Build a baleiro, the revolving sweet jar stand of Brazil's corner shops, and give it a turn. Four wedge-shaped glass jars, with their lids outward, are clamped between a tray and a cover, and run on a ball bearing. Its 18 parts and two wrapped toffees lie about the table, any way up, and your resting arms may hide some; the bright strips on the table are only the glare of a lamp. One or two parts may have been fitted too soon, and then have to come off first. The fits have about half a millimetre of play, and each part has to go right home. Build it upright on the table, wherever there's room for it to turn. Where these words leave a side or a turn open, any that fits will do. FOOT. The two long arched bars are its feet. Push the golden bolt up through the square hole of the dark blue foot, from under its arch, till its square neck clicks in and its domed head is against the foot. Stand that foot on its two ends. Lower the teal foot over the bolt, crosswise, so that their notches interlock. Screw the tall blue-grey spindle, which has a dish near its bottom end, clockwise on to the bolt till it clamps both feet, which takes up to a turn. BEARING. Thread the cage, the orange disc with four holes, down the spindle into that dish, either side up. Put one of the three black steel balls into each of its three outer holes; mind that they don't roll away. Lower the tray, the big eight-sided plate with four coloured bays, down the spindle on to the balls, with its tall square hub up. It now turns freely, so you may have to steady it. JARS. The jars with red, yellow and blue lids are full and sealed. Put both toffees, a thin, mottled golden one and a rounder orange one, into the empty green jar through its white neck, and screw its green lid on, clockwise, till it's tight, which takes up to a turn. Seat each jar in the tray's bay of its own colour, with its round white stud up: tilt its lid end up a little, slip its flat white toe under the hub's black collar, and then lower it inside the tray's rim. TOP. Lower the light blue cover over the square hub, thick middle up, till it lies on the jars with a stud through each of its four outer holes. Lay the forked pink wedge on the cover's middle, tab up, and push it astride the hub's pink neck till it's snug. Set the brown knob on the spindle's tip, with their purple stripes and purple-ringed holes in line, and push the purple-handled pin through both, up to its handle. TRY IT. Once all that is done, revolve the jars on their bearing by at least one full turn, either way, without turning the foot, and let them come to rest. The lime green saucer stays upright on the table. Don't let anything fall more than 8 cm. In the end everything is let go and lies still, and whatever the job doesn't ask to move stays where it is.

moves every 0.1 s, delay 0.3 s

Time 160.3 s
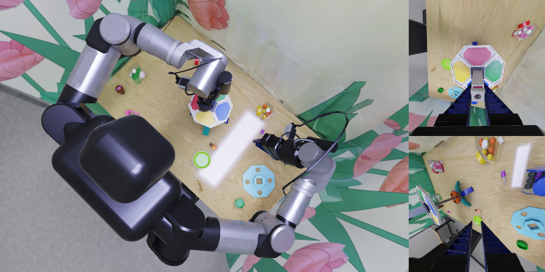C583 R552764278452581533559558444022e552702205 L508744314500600500539501592026e445670341

L498504500
L499502500
L499502500
L499502500
L499502500
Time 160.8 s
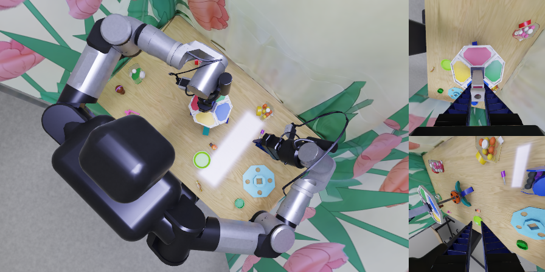C583 R552764278452581533559558444022e552702205 L508745314500600500539501592026e445672341

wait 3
L499513500
L499525500
L499532500
L500531499
L500530500
L500527500
L500518500
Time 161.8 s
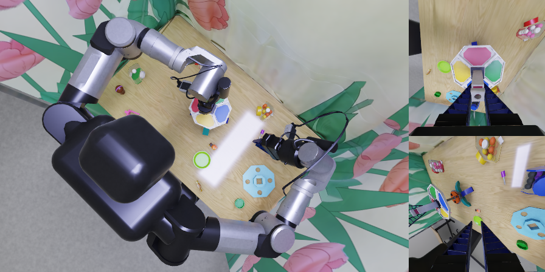C583 R552764278452581533559558444022e552702205 L508757314499600500539501592026e446677341

L500515500e499514500
L500514500e499514500
L500513500
L501510500
L500509500
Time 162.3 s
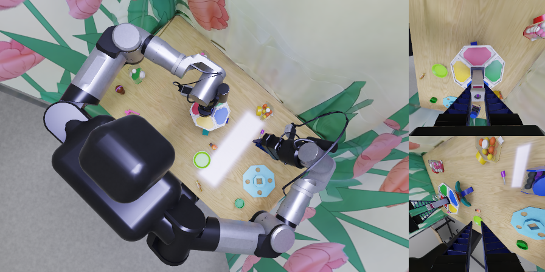C583 R552764278452581533559558444022e552702205 L507768314499600500539501592026e446683341

L500505501
L501505501
L501506500
L500504500
L501504500
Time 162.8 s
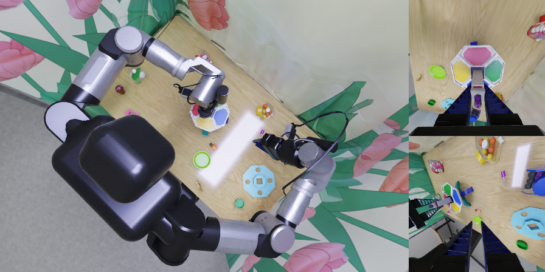C583 R552764278452581533559558444022e552702205 L508772314499600500538501592026e447686341

L501505500
L501504501
L500501500
L500501500
hold
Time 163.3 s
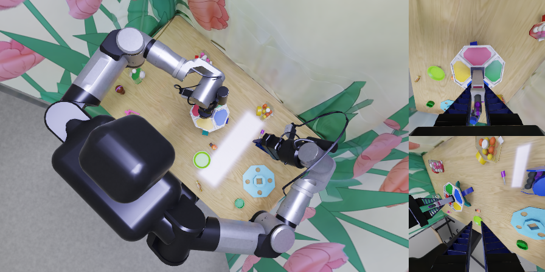C583 R552764278452581533559558444022e552702205 L508773314499600500539501592026e447687341

R500500500500500500540 L500501500500500500540
R500500500500500500540 L500501500500500500540
R500500500500500500540 L501501500500500500540
R500500500500500500539 L502500500500500499540
R500500500500500500527 L501500500500500499537
R500500500500500500512 L500499500500500500524
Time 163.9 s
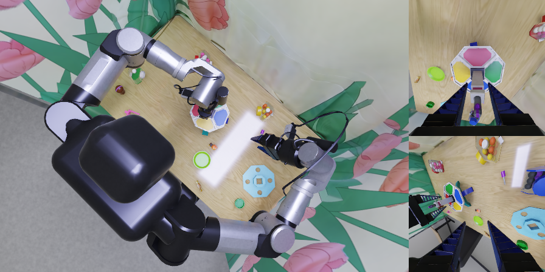C583 R552764278452581533559558444073e552702205 L508774314499600500538501592072e447687341

L500499499500500500509
hold
hold
hold
hold
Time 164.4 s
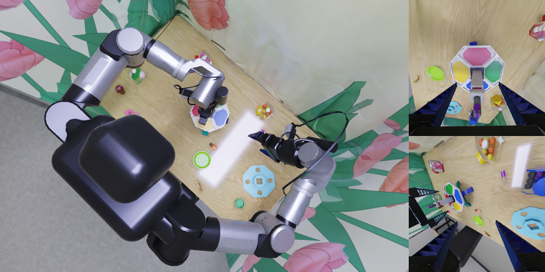C583 R553764278454582533559557443092e552703205 L507773314499600500538501592102e446686341

R504506509500502495500 L500485500
R508512517499504489500 L500470500
R506512517500503489500 L502468501
R505511517500503489500 L502469500
R507513519499504488500 L501466500
R504511517500502490500 L502468501
R507512520500503488500 L499483508502508499500e496497503
R510516524499505485500 L497496514504516499500e494503504
